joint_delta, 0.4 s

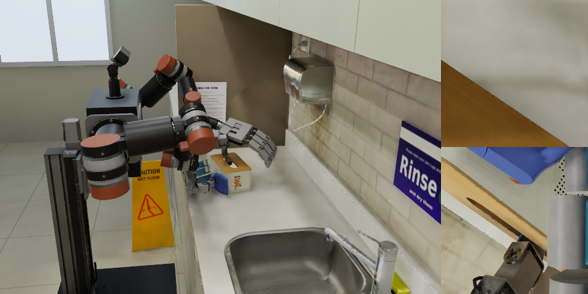R joints 5 97 123 99 108 27 68, 390 -28 57, 98 19 0, 19 -98 -1, 0, tips -98 -79 125, -88 -94 123, -50 -87 90, -26 -103 88. L joints -46 108 -159 86 -43 -47 93, 520 46 109, 18 36 -92, 98 -18 12, 142, tips -103 39 146, -158 206 126, -126 219 128, -95 235 127. Camera 173 -1768 840, 13 93 -34, 99 -14 0

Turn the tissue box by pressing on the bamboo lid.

R496498505494494493504500t501500500i500501499m500500500r500500500 L500500500500500500500502t500500500m500500500
